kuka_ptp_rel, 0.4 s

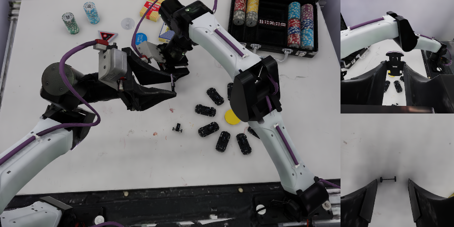R joints 30 154 146 -76 -28 -79, 433 3 23, -16 47 -87, 94 34 2, 59. L joints -27 78 41 55 61 -16, 244 13 294, 2 -99 14, -100 -2 0, 28. Camera -24 28 803, 37 -2 -93, -7 -100 0

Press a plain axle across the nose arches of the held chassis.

R: PTP_REL {A1 0.02, A2 -0.43, A3 -0.94, A4 0.87, A5 0.14, A6 0.25}
L: GRIP(0.0)
